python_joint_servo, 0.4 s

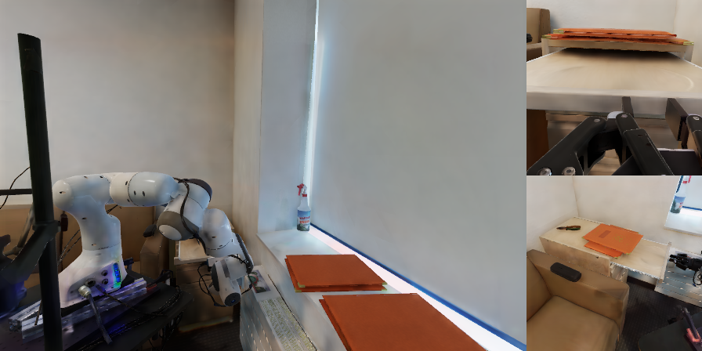R joints -77 85 33 -103 53 119 12, 515 -78 -51, 63 77 2, 77 -63 0, 34. Camera -348 -858 546, 86 50 -11, 51 -86 3
arm.servo_j([-1.338, 1.479, 0.573, -1.793, 0.925, 2.080, 0.217])
arm.gripper.move(0.034)

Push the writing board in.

arm.servo_j([-1.327, 1.471, 0.573, -1.804, 0.946, 2.105, 0.204])
